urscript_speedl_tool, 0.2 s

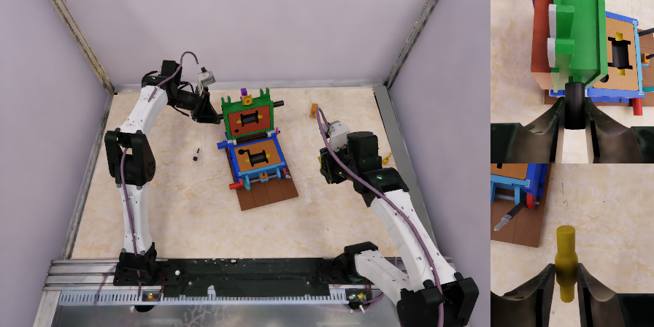R 212 769 419, -30 68 67, 91 -1 41, 22. L -118 789 625, 89 45 6, 25 -37 -90, 19. Camera 945, -3 87 49, 100 3 0

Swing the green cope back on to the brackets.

speedl(in_tool([0.000, 0.000, 0.000, 0.00, 0.00, 0.00]), a=5) # right
rq_move(255) # right
speedl(in_tool([0.000, 0.000, 0.000, 0.00, -0.01, -0.01]), a=5) # left
rq_move(200) # left
